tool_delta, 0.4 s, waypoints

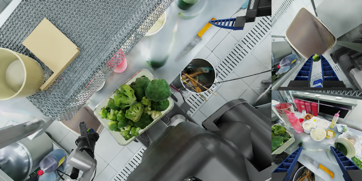R 280 463 275, -79 59 18, 22 0 98, 102. L -294 866 -285, -21 96 21, 95 15 26, 24. Camera 752, 1 100 -2, 100 -1 0

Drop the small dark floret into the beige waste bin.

L491500589504504494493
